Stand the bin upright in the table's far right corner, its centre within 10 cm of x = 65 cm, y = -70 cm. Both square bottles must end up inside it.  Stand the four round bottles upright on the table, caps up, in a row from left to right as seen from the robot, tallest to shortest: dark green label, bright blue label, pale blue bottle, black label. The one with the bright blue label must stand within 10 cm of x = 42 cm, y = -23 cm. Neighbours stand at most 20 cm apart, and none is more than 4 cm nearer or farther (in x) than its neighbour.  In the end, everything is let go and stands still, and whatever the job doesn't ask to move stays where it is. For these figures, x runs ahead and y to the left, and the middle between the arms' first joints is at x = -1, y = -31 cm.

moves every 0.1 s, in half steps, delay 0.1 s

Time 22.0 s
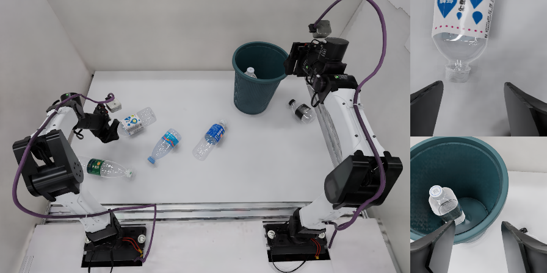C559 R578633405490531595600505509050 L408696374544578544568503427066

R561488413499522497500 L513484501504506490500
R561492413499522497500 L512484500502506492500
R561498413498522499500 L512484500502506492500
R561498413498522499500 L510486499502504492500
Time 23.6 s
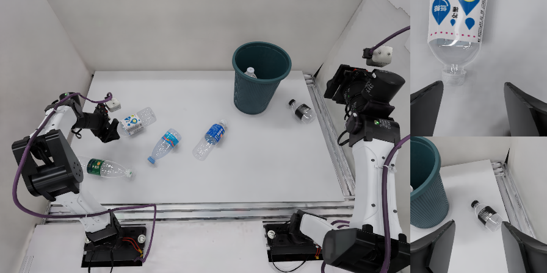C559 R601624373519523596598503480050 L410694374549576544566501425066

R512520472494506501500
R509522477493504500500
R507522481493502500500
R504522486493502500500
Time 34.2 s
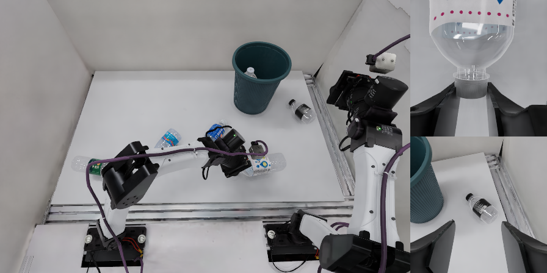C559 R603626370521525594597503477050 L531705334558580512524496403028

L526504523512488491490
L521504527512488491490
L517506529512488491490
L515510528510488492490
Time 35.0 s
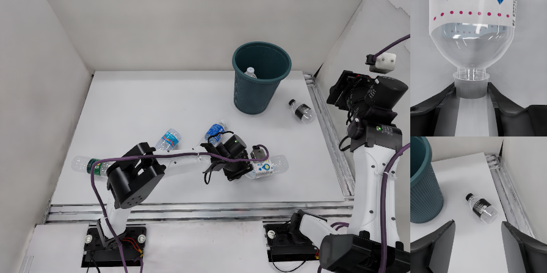C559 R603626370521525594597503477050 L534708334561578513524498403028

L504506521507490500490
L504506521507490500490
L504506521507490500490
L504506521507490500490
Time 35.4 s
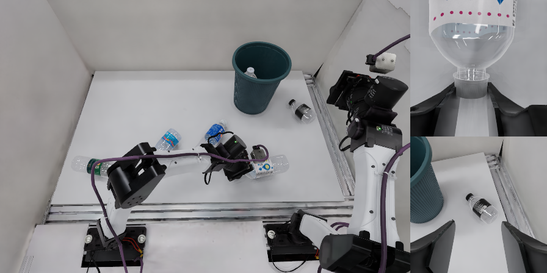C559 R603626370521525594597503477050 L534708334562578514524498403028

L501504517506490499490
L499502513504492500490
L496502510502494501490
L497502505
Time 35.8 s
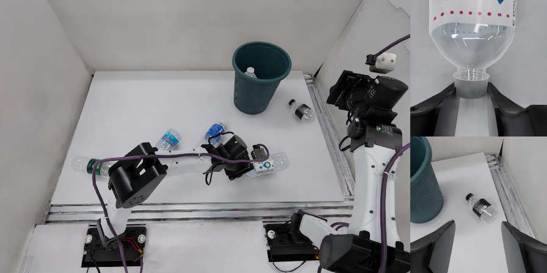C559 R603626370521525594597503477050 L535709336562577517527500404028

L496502502
hold
hold
hold
R480518497489492491516 L500500500500500500539
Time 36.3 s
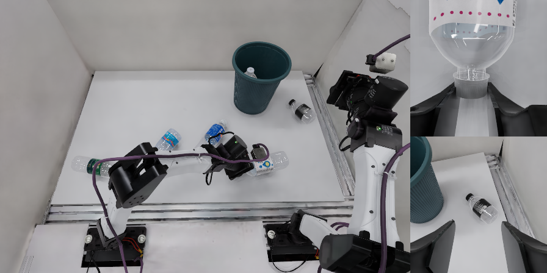C559 R603626370521525594597503477050 L535709336561577518528500404028

R458534495480482483516 L501500498500500500539
R442552490471474475512 L501500498500500500536
R434566485464470471500 L504494498
R440574479461470469500 L506490499
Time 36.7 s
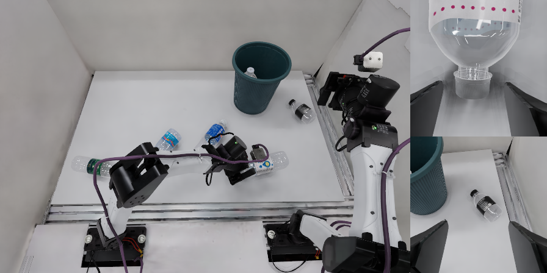C559 R595629370512530595599493490066 L534710337560578519529501404066

R445578475459472468500 L506488499
R449582473458472465500 L500460500
R451586472457472464500 L494432501499498497500
R460580470460476466500 L471414508500492496500
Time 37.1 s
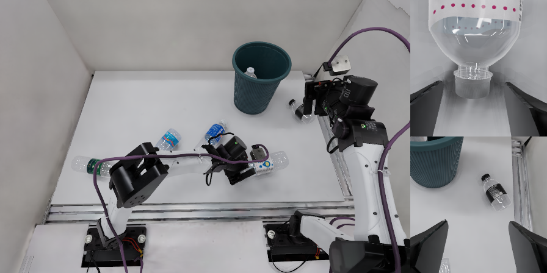C559 R585636369502540592598480506066 L533711336559579519529501404066

R468574471462478470500 L457392516505486491500
R474566470466482472500 L447376526508480486500
R488552474473488479500 L453402523509484489500
R485550474475488480500 L442430521506482494500
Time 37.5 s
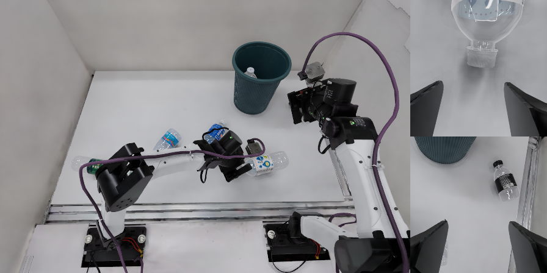C559 R578643367496552586593470522066 L528700338559578523535501406066

R484548473475486480500 L433450517504480498500
R475554473471482478500 L414452517504476498500
R482548475474486481500 L432446519506480494500
R486548473475488480500 L437434522508480491500
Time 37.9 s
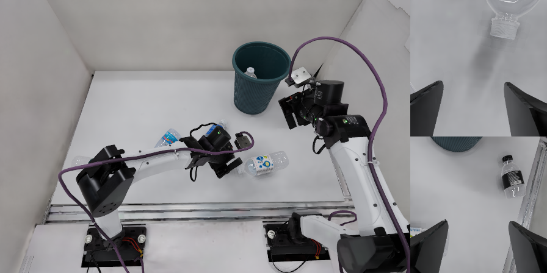C559 R574647366493558581588465533066 L518696340556578528543502410066

R485546472476486478500 L437434522508480491500
R478546470474482477500 L420440523509476494500
R486542473475486480500 L435448518508480495500
R489544472476488478500 L435446518509480494500
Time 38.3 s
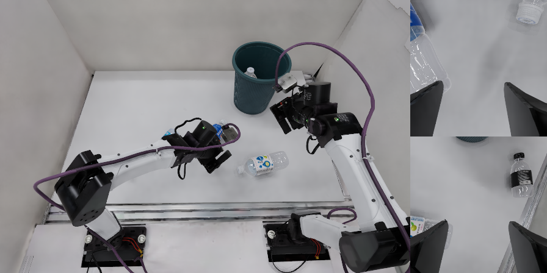C559 R569652364490566575580461545066 L506688343554575538554503416066

R487544471476486478500 L433448517509480494500
R481546467475482475500 L416448519508476495500
R488542469476486478500 L433452517508482495500
R491542469476486478500 L434448516509480494500
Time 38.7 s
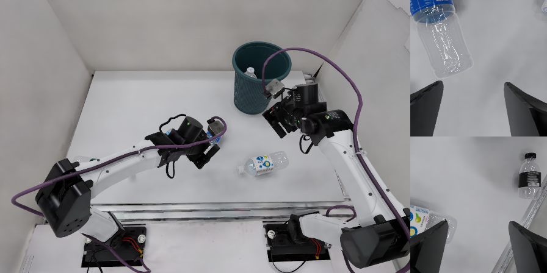C559 R565656363489571570574459553066 L498684346551574544561504421066

R491542469475486475500 L431454514509480494500
R485544467474482474500 L414454513508476495500
R490538470479486477500 L433456510508480495500
R494540468477486476500 L433454510509480494500
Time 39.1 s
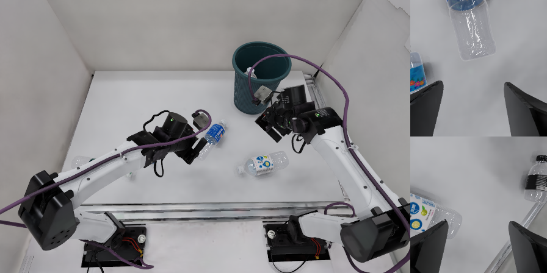C559 R561660361489576564566458562066 L487679348548571551569505428066

R495540466477486476500 L428460507508480495500
R490546463475482473500 L410460508508474495500
R494540468477486476500 L430462506508480495500
R497538467477484476500 L432460503510480495500
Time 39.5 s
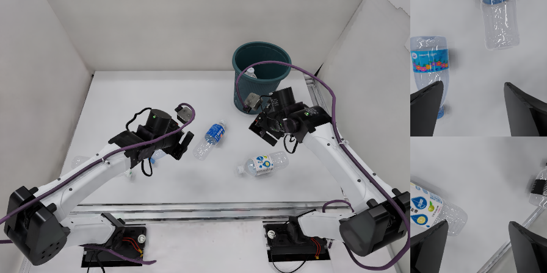C559 R556665359490582556555458572066 L475673351542568560578506438066

R498538466476484474500 L429464501509480496500
R492542464476480471500 L412462502510474495500
R496536465478484475500 L431464502509478496500
R499536464478484475500 L432464500512478496500
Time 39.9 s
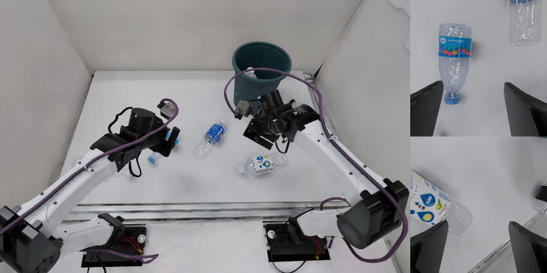C559 R553669358491586551546459578066 L465669351537565566584506446066

R501536463478484475500 L430466499509478496500
R495540462476480471500 L414466499509472496500
R500536465478484475500 L430466499509478496500
R501534463477484472500 L432466496511478497500
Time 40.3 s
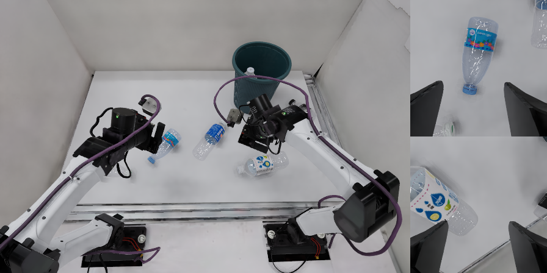C559 R549673356493589544536461585066 L454665352530562573590507457066

R504534463477484472500 L429468494511478497500
R499538460477480469500 L414466494512472496500
R504532463479484473500 L435468495511478497500
R507532462478482470500 L437468492511480497500
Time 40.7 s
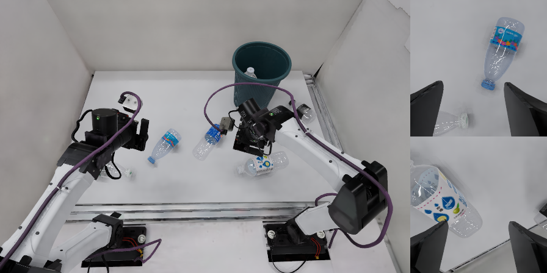C559 R545678353496593537523465591066 L441660352518557580596507473066

R505530461477482469500 L434468490511478497500
R502536459476478466500 L417464489514472497500
R497542451471472463500 L442468490511480497500
R498544447469470459500 L476478493508492498500
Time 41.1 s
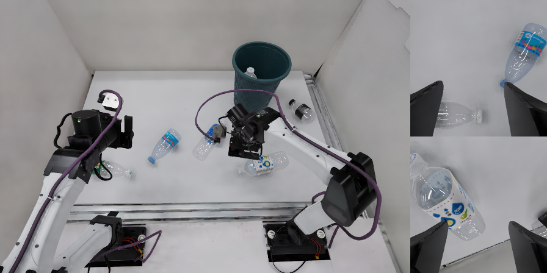C559 R541683351501595531511469595066 L429655351507552585599507488066

R508532453474476465500 L500490496
R511528455477478465500 L504492498
R517522457479480466500 L504492498
R515522457479480466500 L506492499
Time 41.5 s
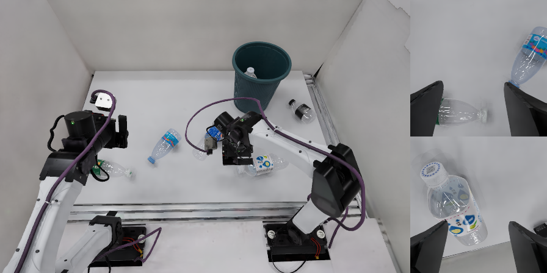C559 R536688348506597524498476597066 L428655351506552585599507489066

R517520461479482469500 L504492498
R522516464481484470500 L503492499
R527510467484488473500 L503492499
R525510466484488473500 L502496501
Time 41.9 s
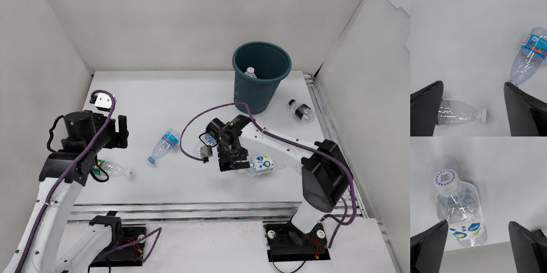C559 R534691345511597520489481598066 L429655350507552585599507488066

R525510466484488473500
R525512466485488472500
R526510469486488473500
R530504471487492475500
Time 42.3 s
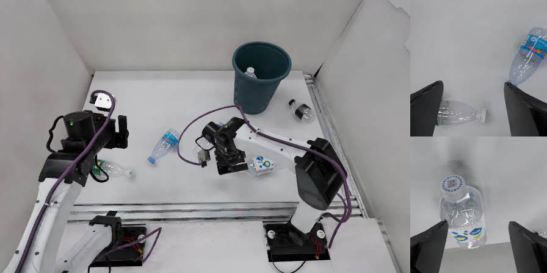C559 R532693343513598518483485597066 L429655350507551585599507488066

R534498476488494478500
R535496477489496479500
R535496477489496479500
R538498476489498479500
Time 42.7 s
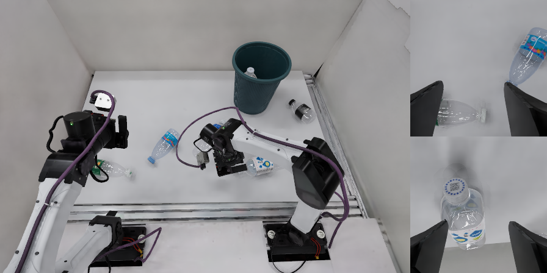C559 R532694343515597517481486597066 L429655350507551585599507488066

R534498479491498480500
R529498480491498485500
R519498484493498489500
R512498488495500492500
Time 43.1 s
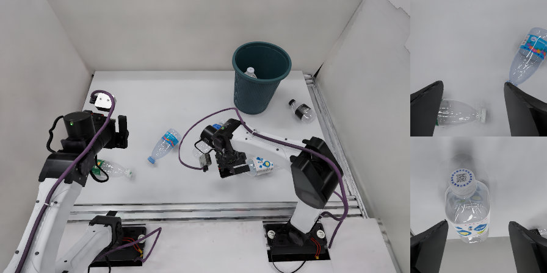C559 R535694341521597514479491597066 L429655350507551585599507488066

R507500493
hold
hold
hold
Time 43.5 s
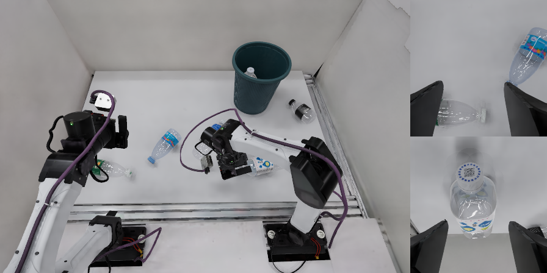C559 R536694340524596513479492597066 L429655350507551585599507488066

hold
R497526493495496497500
R497544486491494492500
R498548485490492489500
R497552489494494494500
R497546498
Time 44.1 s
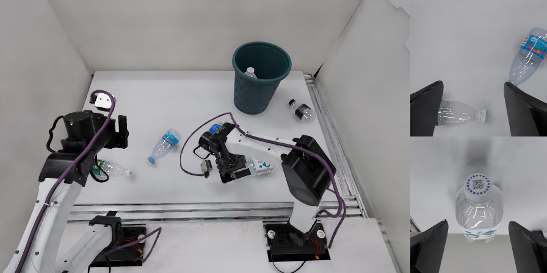C559 R536699338529595508476499597066 L429654351507551586599507488066

R495542504
R492540505
R492532505
R494528506
